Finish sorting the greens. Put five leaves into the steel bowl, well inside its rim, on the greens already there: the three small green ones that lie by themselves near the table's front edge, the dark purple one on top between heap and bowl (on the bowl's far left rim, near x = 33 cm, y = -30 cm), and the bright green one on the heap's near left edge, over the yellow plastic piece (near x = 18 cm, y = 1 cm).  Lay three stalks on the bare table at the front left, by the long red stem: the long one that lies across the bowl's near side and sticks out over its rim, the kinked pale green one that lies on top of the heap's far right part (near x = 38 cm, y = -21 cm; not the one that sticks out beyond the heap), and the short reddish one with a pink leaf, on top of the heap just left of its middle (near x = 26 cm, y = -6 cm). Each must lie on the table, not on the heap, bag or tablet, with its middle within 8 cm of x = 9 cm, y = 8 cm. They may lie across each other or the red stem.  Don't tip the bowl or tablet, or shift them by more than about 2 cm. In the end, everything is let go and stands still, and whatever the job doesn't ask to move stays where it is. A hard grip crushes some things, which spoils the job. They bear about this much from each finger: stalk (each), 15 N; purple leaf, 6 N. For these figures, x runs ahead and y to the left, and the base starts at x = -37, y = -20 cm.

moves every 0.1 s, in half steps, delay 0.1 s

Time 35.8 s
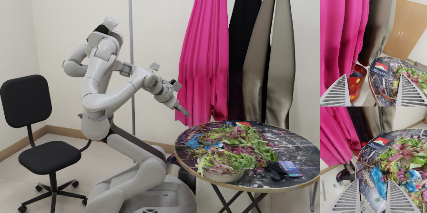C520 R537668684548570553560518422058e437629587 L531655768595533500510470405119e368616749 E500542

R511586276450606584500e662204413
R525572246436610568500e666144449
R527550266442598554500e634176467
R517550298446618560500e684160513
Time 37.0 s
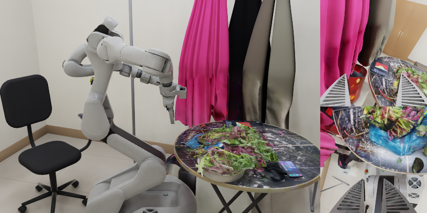C520 R520693689509597524487525404043e495585590 L531655768595533500510470405119e368616749 E500542

R563552370462534496500e536466540
R522504478492506496500
hold
hold
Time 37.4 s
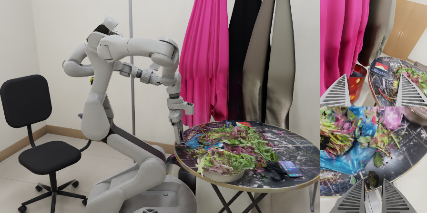C520 R528705665511599498464502407043e503576597 L531655768595533500510470405119e368616749 E500542

hold
hold
R502506498
R500510498
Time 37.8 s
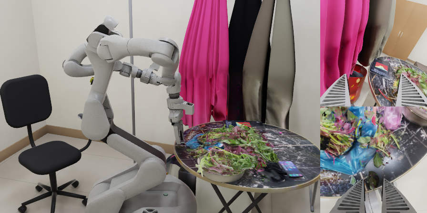C520 R529705665511599498464502407043e503576597 L531655768595533500510470405119e368616749 E500542

R500512498
R500514500
R502516500
R502514500
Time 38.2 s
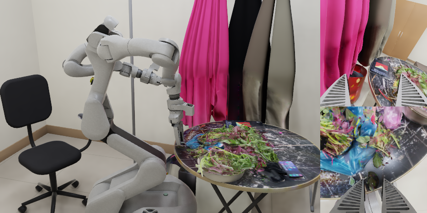C520 R528707664511599498464502407043e503577598 L531655768595533500510470405119e368616749 E500542

R502514500
R502514500500502500500
R502514500
R500514500
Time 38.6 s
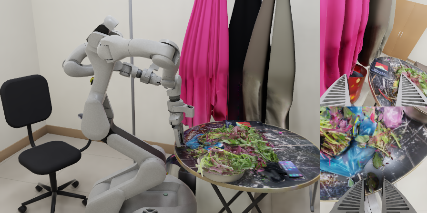C520 R529709664511599498463502407043e504578598 L531655768595533500510470405119e368616749 E500542

R500514502
R502512500e506502508
R502512500
R504510500
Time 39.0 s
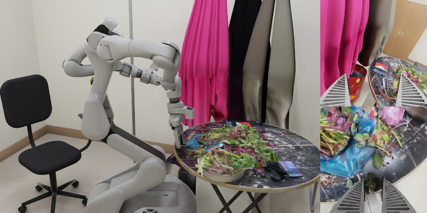C520 R529711664510599498463502407043e504579599 L531655768595533500510470405119e368616749 E500542

R502508500
R498510500
R498508500
R498508498
